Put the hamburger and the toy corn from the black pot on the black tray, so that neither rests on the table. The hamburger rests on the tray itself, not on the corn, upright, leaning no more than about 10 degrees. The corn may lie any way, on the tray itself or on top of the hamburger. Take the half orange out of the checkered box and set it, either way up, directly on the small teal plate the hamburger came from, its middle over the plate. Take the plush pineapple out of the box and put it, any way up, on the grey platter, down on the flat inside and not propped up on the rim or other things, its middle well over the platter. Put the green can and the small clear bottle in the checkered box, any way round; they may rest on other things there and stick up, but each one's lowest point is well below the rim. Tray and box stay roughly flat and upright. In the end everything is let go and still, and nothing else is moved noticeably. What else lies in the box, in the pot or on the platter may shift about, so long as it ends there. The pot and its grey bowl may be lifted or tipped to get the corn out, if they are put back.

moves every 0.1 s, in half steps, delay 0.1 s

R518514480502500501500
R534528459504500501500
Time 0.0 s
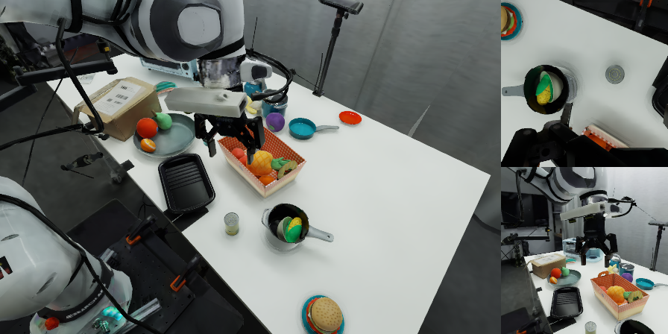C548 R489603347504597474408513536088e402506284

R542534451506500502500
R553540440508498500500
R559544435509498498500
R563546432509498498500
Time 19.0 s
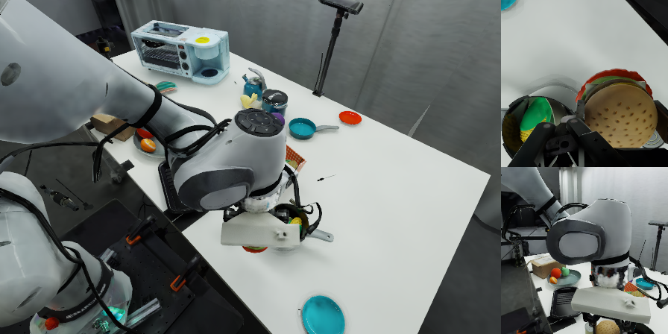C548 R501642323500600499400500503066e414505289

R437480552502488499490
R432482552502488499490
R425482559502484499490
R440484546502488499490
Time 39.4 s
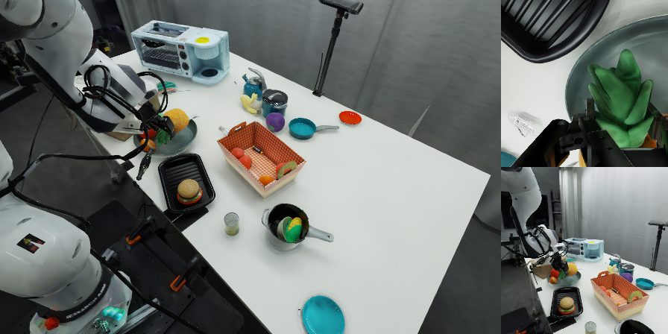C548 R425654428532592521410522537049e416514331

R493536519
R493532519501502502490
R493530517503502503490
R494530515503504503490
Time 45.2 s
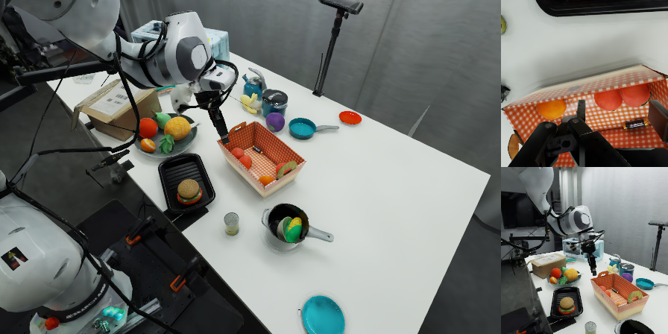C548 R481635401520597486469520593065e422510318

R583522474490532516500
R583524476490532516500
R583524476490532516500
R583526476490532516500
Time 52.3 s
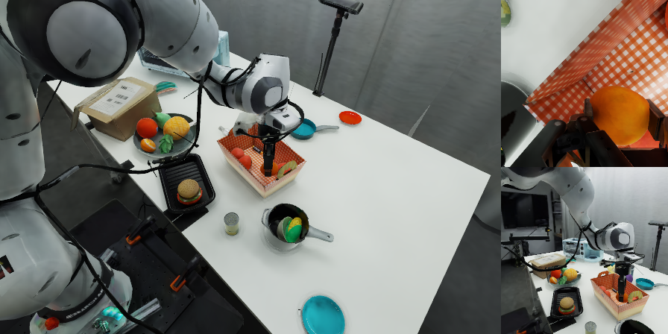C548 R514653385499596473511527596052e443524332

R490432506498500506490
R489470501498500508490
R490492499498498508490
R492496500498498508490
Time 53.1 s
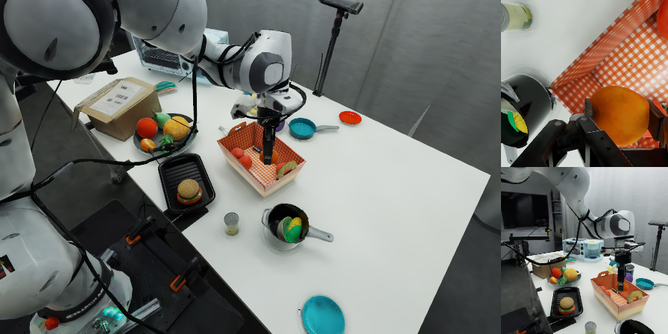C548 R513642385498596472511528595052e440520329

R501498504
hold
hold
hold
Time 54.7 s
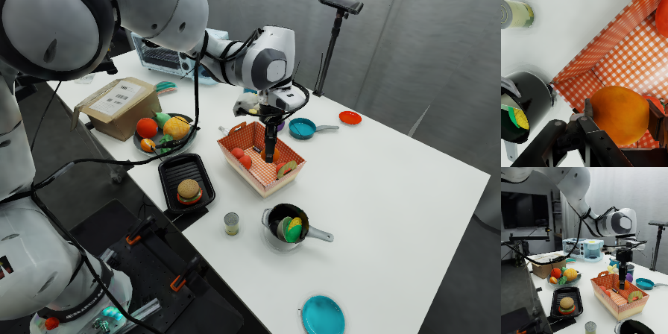C548 R515639385497596473510527596052e440519328

R513436404508500500490
R501460418
R496478414506500500490
R496490414506500500490
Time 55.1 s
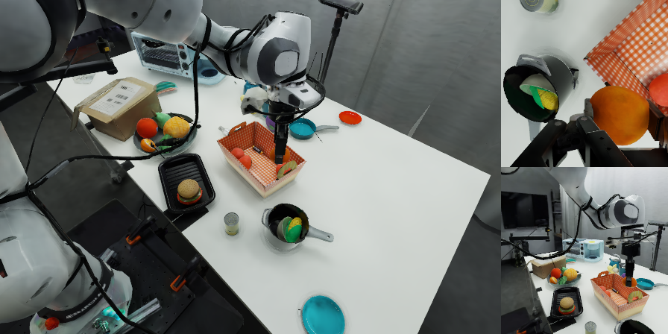C548 R520630374497597476511524596052e437515320

R500496405509500498490
R500498421509500498490
R503502418509498498490
R503504416509498496490
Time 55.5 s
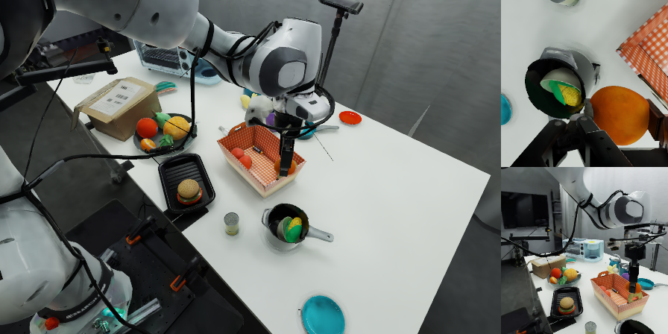C548 R523629363496597478511523597052e435513315

R507508409509498496490
R501508424509500496490
R502510422509500496490
R502512420509498496490
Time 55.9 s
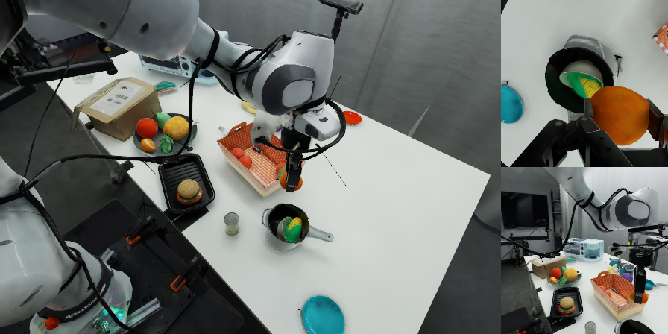C548 R526630351497598480511520597052e434511311

R506516413511498497490
R502514428509498496490
R503516426509498496490
R503518426509498496490
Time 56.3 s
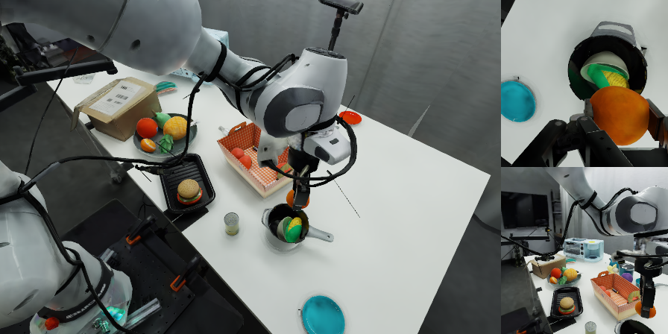C548 R529633339497598483511518598052e434510308

R505522419511498497490
R501518432509500496490
R504520429509500496490
R506524429509500496490
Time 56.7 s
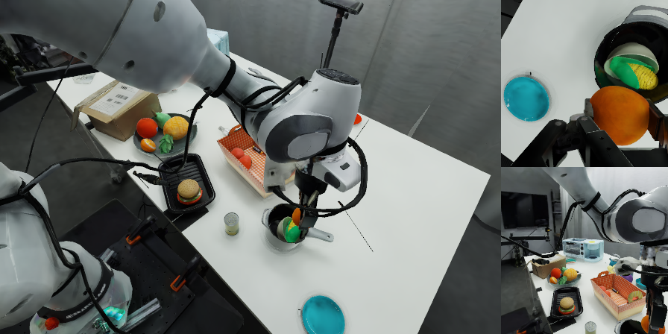C548 R532636328497599485511515598052e435510305

R508530422509498496490
R505526435509498496490
R508532432507498498490
R512538431507498498490
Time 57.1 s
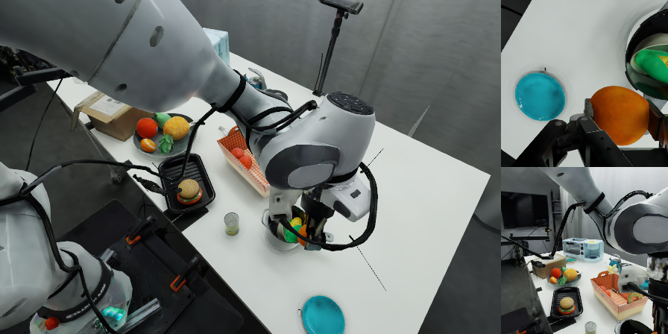C548 R534639317497599489511511599052e436510303

R516544424507500496490
R512538437507500496490
R513542433505500497490
R513546433505498497490
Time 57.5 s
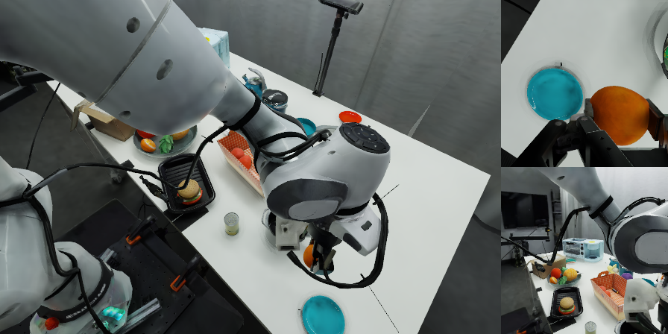C548 R537643307498600492511508599052e439512302

R517550426507498496490
R516542438505498495490
R517548436505500497490
R519552437505500497490
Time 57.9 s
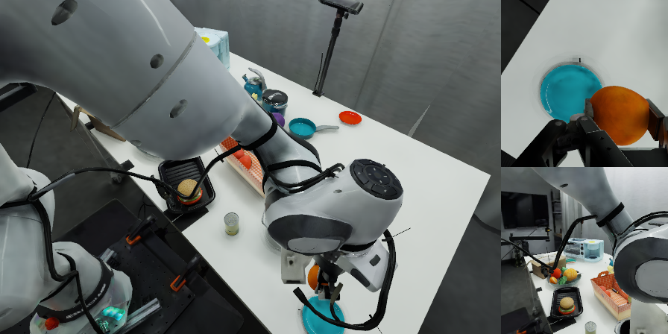C548 R538649297498600496511505599052e444514302

R524556434505500497490
R524550442
R522552456
R518550472501498496490
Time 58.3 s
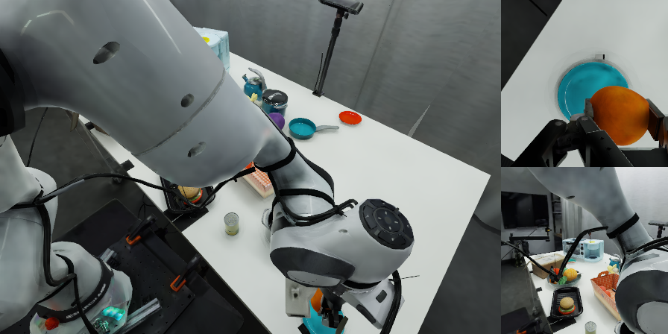C548 R540656288497600498512502599052e450517301

R517548484
R514544487
R512536487
R511528489501500496490
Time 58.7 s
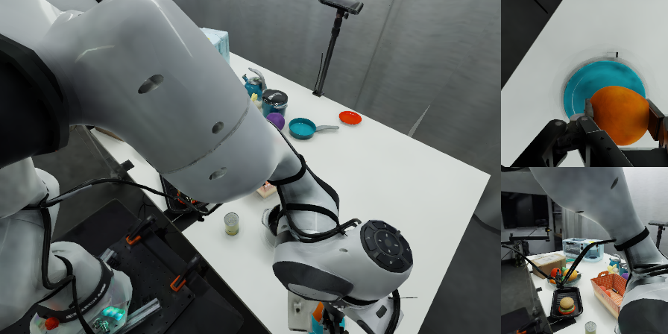C548 R541663286498600499511501599052e455520301

R511524489
R511520489
R509520488
R509520490
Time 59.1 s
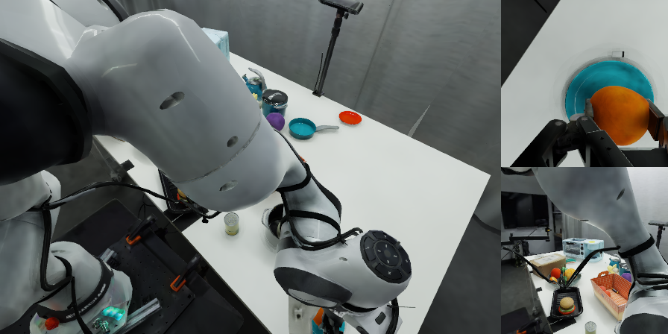C548 R542666284497600500511500599052e458522301

R508516492
R508510494
R508506494
R507502496
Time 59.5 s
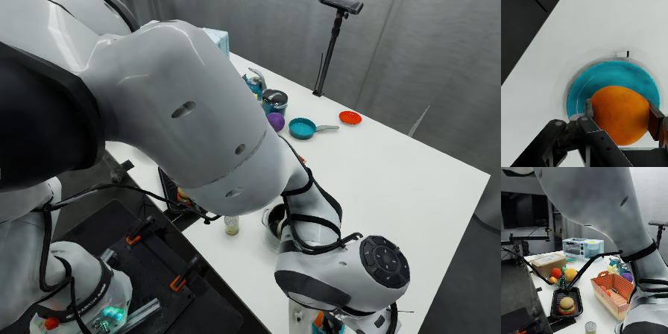C548 R542668284497600500511500599052e459523301

R505502495
R503502497
hold
hold
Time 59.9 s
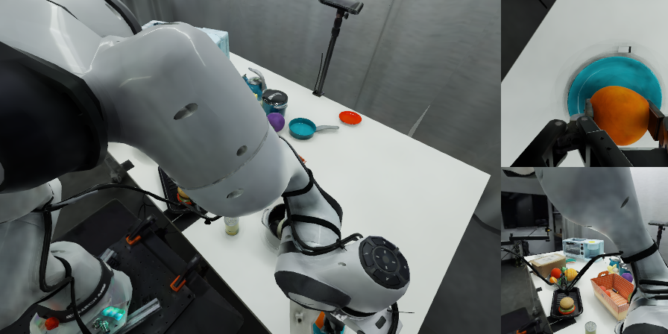C548 R543669283499600500511500599052e459523301

hold
hold
R496500499
R496498499
R496498499
R496498501
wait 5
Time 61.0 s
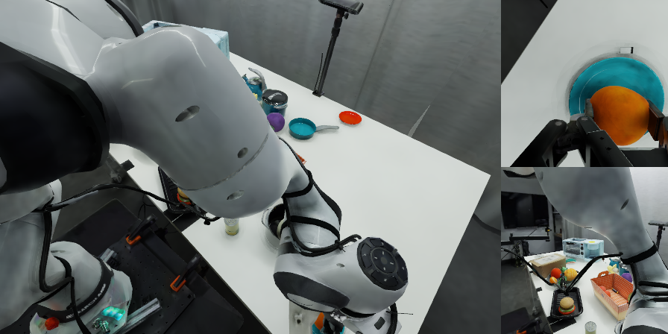C548 R543669283499600499511501599052e460524301

R499496502501500498519
R499496502501500498519
R498496501502500499519
R498496501502500501512
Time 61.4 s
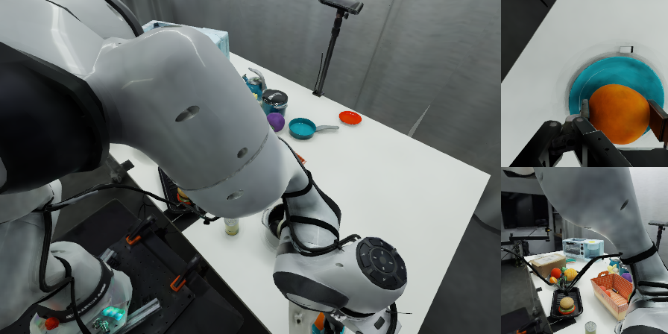C548 R543669283500600499511501599063e459524301

hold
hold
hold
hold
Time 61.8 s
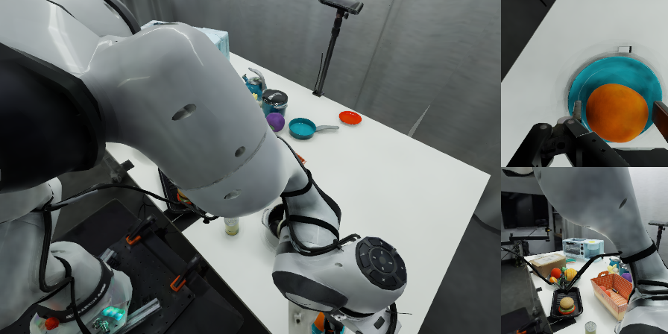C548 R543668283500600500511500599071e459523301

hold
hold
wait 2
R498464501
R498428501
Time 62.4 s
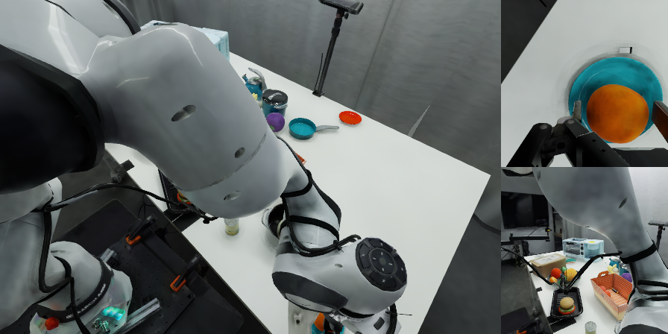C548 R543668283500600500511500599071e458523300

R486388513
R476360521
R448362546
R422378568
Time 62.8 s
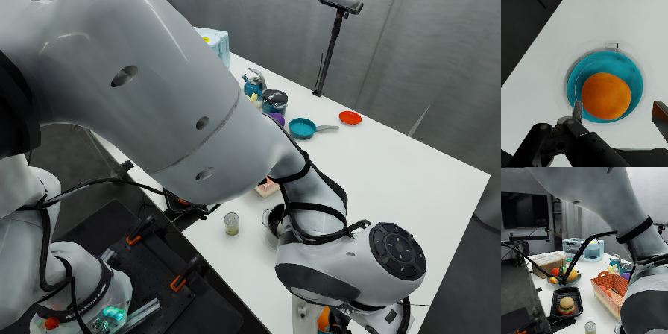C548 R543658285499600502510498600071e452518299

R409416577
R407446577
R411468570
R437484543
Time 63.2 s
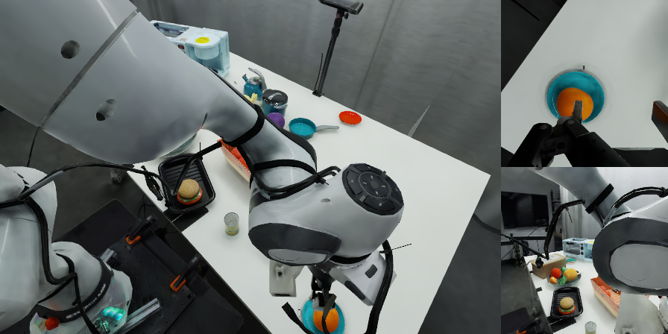C548 R532641297499600502509498600071e434509297

R441492544496502499500
R442496549
R437498560494502498500
R452498547495504497500
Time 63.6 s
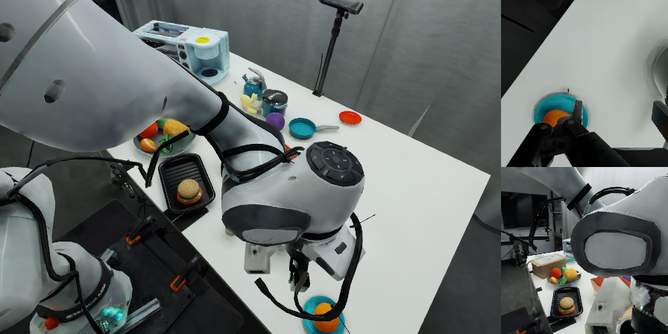C548 R522640305498600502508498600071e426507295

R451500551495504495500
R451504553497504495500
R445510560497504495500
R458508549497504495500
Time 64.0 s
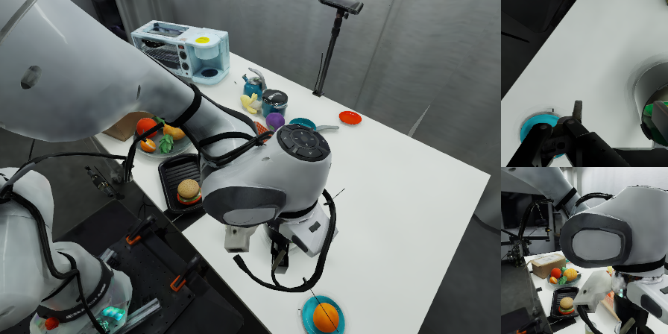C548 R514640313497600502508499600071e420506294

R458510551495504495500
R455512552496504493500
R448516563498504493500
R460514549498504493500
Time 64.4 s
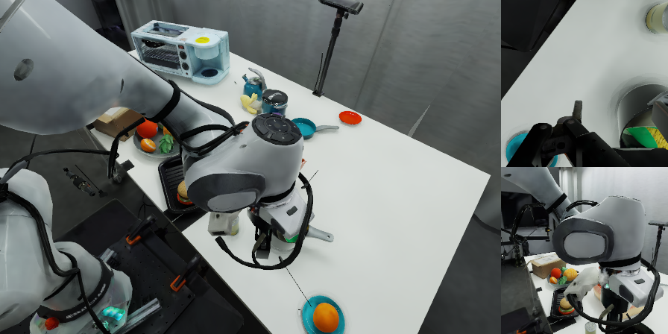C548 R506642321497600501508499600071e416505294

R458516551498504493500
R457518555498504493500
R451520560497504495500
R461518552499504496500
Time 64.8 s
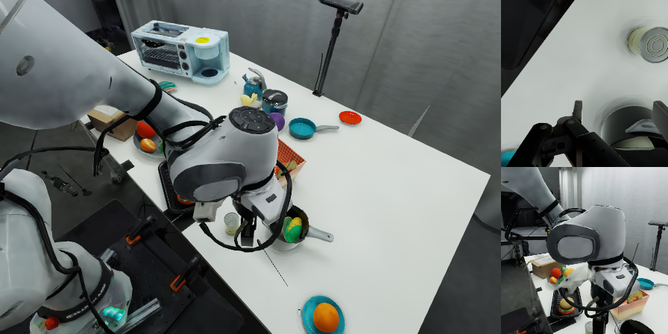C548 R498645329497600501508500600071e414505294

R467516547499504496500
R473514540500504494500
R476514537500504494500
R478512536502504494500
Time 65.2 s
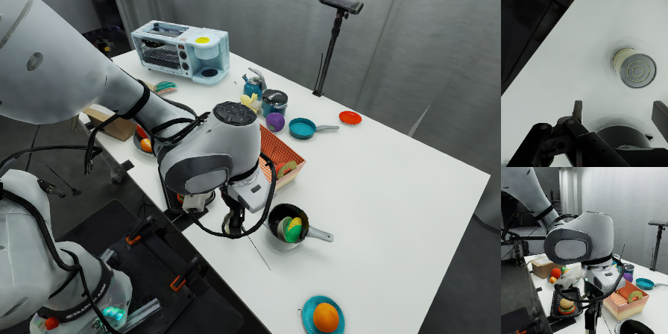C548 R492648335498600500507501600071e413505295

R484510531501506496500
R488508528501506496500
R491506527501506496500
R491508527501506496500
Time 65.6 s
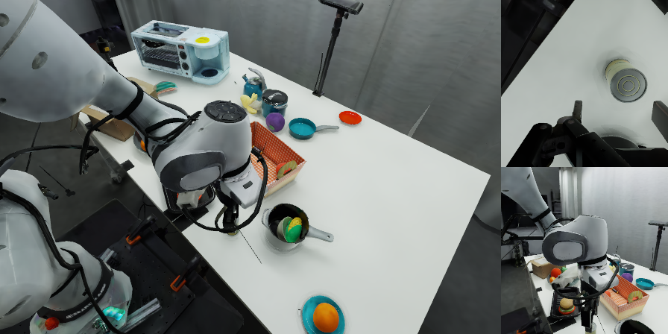C548 R488649338498600499507501600071e413505296

R491508527501506496500
R491508527501506496500
R496506524503504497500
R499506518503504497500
